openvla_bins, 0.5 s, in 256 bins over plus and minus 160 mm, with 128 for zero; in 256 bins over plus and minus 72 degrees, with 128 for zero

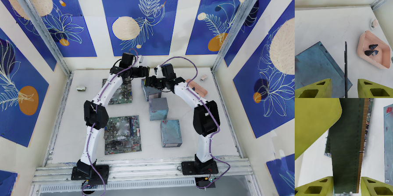R 0 -89 1008, -73 -1 68, 67 18 72, 26. L -7 -161 1013, 67 -8 73, 74 3 -67, 23. Camera 1002, 1 -53 -85

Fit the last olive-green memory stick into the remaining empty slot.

128 128 128 128 128 128 2 128 128 128 127 128 128 0
